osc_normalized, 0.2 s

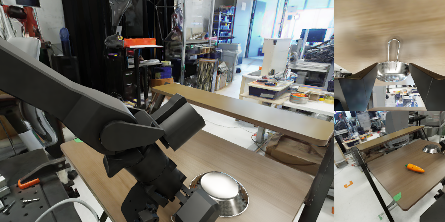R 509 -124 39, 54 -4 -84, 10 100 1, 55. Camera 290 -321 349, 60 70 -37, 76 -65 0

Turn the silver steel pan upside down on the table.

[0.002, 0.003, 0.073, 0.000, 0.000, 0.000, -0.28]
